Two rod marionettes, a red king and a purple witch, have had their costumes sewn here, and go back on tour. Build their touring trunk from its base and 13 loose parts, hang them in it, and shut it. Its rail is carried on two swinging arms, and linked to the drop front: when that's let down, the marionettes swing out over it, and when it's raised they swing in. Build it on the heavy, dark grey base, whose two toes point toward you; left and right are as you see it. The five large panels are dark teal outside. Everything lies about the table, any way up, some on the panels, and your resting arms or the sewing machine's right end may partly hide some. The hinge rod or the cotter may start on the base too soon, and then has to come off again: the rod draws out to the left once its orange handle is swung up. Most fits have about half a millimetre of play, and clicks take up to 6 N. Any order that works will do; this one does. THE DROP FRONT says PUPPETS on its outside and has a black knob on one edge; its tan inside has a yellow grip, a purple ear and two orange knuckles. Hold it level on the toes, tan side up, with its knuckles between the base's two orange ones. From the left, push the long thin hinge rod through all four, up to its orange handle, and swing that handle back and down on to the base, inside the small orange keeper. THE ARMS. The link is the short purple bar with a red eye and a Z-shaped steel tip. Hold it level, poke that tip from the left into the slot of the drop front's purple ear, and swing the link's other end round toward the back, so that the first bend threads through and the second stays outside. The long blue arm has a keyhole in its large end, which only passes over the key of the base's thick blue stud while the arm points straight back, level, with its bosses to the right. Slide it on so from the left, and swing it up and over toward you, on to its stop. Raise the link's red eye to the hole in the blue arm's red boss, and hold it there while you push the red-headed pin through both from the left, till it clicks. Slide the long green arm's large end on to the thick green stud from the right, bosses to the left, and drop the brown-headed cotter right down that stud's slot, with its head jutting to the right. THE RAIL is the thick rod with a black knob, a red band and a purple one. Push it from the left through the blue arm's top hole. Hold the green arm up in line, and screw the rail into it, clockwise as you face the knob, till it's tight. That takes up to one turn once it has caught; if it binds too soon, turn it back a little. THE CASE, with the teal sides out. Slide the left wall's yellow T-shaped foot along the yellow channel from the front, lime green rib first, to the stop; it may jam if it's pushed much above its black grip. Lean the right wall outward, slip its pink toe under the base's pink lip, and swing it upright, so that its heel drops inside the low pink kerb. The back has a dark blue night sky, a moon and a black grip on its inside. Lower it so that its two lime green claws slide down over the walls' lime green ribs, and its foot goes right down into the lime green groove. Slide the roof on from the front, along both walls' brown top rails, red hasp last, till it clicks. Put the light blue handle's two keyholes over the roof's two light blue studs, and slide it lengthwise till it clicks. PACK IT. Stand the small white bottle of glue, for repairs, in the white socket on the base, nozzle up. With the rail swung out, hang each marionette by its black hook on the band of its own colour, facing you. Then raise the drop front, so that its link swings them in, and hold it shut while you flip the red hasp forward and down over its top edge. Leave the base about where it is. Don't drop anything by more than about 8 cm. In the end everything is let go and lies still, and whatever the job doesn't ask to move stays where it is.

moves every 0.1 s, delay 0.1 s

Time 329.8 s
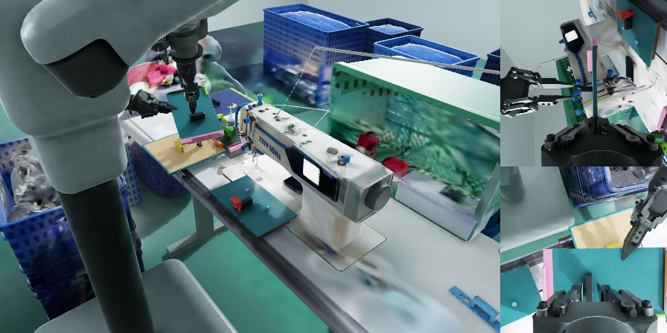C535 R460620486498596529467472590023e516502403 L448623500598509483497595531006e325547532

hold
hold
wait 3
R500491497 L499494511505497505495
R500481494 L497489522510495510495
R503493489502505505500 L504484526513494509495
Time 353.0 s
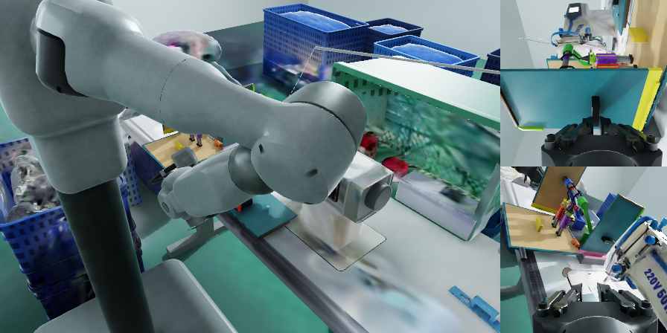C535 R480643454509544589585449516023e515550331 L439648552595501469499600501011e343568537

hold
hold
L503500501500499499506
L505502501499499499500
L507503502
L505502504
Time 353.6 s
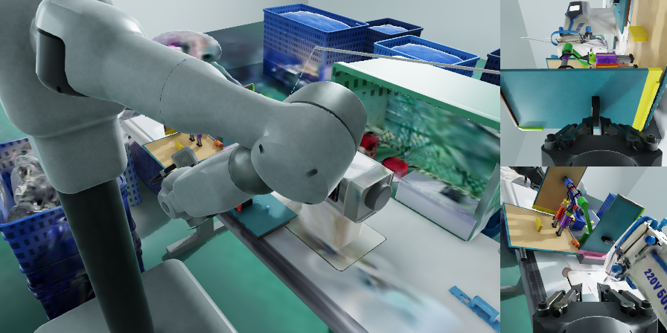C535 R480643454509544589585449516023e515550331 L441648552595500470500600500011e344569537

L504500505
L505499505
L507498505
L508498506e499506497
L507499505e498506497
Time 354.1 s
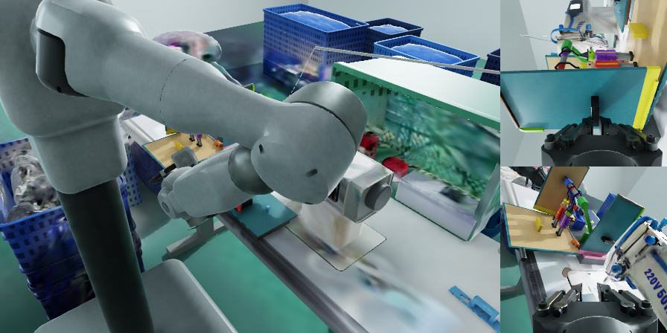C535 R480643454509544589585449516023e515550331 L442649554595500470500600499012e345571537

L505500503
L503502501501499500506
L503502501
L503502501
L502502500
